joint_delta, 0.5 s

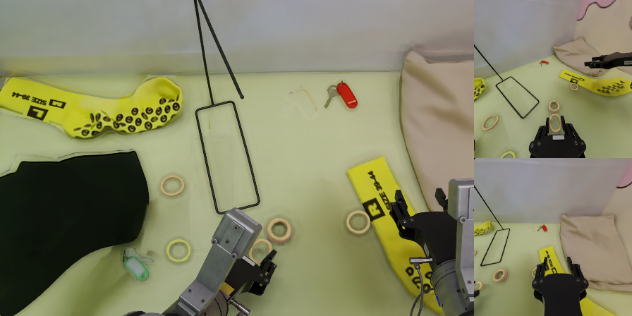R joints -31 16 7 -130 18 40 -4, 403 -260 111, 85 3 -52, 4 -100 0, 51. L joints 10 22 42 -120 -22 45 15, 339 -27 51, 60 -48 -64, -58 -81 5, 30. Camera 154 -5 851, 39 2 -92, 1 -100 -1

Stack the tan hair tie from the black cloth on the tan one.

R500500500500500500500501 L441448509561500518495499
